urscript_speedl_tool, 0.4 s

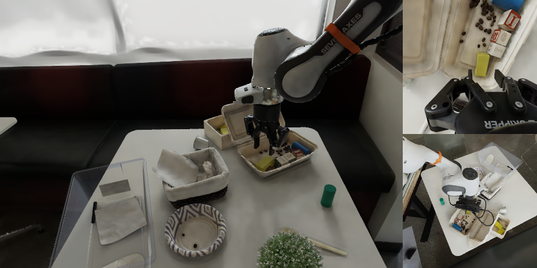R 156 498 641, 0 100 -2, 70 -1 -71, 52. Camera 581, -4 56 83, 100 8 0

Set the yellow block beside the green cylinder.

speedl(in_tool([0.008, 0.002, 0.028, 0.00, 0.00, 0.00]), a=5)
rq_move(105)
